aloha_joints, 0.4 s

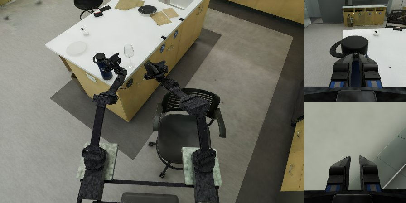R joints 26 35 -6 149 105 -37, 426 19 482, -3 52 85, 1 85 -52, 18. L joints -9 59 -42 -83 -61 72, 699 353 230, 65 76 -5, 76 -65 -1, 11. Camera -177 -20 1112, 51 1 -86, 2 -100 0
[-0.163, 1.026, -0.725, -1.441, -1.064, 1.250, 0.16, 0.448, 0.609, -0.100, 2.609, 1.838, -0.650, 0.26]

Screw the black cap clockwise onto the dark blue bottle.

[-0.163, 1.029, -0.735, -1.440, -1.065, 1.254, 0.38, 0.448, 0.609, -0.100, 2.609, 1.838, -0.650, 0.26]
